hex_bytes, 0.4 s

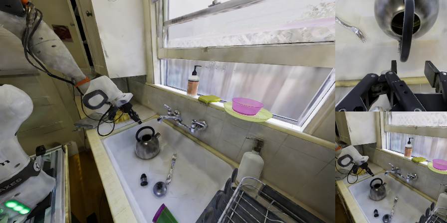R -187 395 612, 49 86 16, -44 8 89, 46. Camera 500, 1 46 89, 100 -1 0

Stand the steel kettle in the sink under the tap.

8057FF9FA7FD80B8007B9
